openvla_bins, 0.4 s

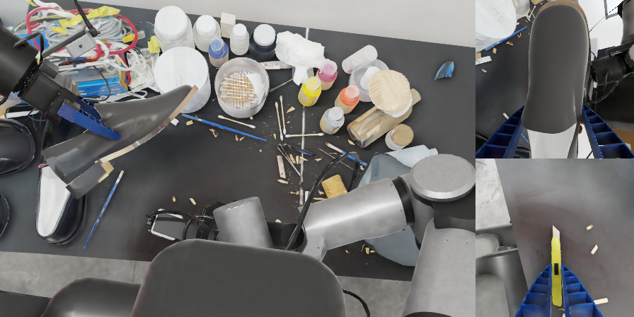R -74 140 1064, -34 6 94, 30 -94 17, 12. L -205 -46 949, 77 52 36, 24 29 -93, 70. Camera 1099, 0 -17 -98

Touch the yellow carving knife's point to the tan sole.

134 93 100 141 106 154 0 128 128 128 128 128 128 72
